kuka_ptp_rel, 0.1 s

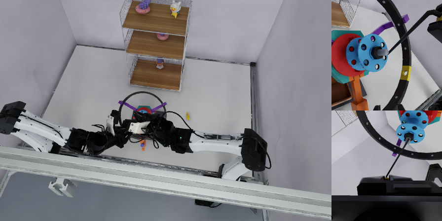R joints 82 78 55 10 29 -49, 146 13 296, 61 77 -20, -55 23 -80, 8. L joints -92 73 39 12 -46 -50, 114 36 219, 70 -66 -26, -48 -71 52, 14. Camera -390 -180 1202, 53 7 -84, 15 -99 1

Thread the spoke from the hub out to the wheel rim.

R: PTP_REL {A1 -0.01, A2 -0.30, A3 -1.30, A4 2.34, A5 0.11, A6 -0.61}
R: GRIP(0.0)
L: GRIP(15.0)
